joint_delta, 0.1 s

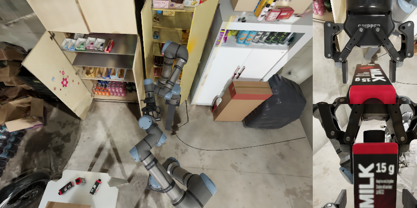R joints -16 -73 -129 -8 123 -8, 121 35 600, -33 84 -43, 95 28 -16, 81. L joints -125 -59 -104 -92 68 33, 121 55 638, -2 -46 -89, -94 -28 17, 51. Camera -11 518 1725, 11 -48 -87, -98 -22 0

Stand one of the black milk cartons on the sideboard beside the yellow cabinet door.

R503496502503498502499 L500500500500500500460
